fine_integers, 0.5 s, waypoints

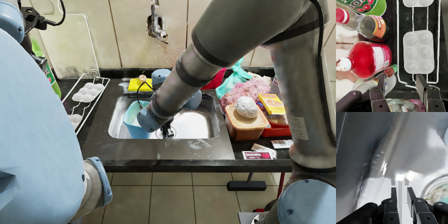R 416 -10 -85, -14 -3 -99, 92 37 -14, 16. L 369 401 281, 21 28 -94, -12 -94 -31, 45. Camera -155 -36 613, 73 2 -68, 1 -100 -2
41646,-996,-8486,-17063,-25117,1527,1638,36855,40073,28089,-28173,2112,-2768,4479

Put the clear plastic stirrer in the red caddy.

41298,-1017,-10634,-17092,-25094,1523,1689,36858,40073,28096,-28169,2108,-2763,4457
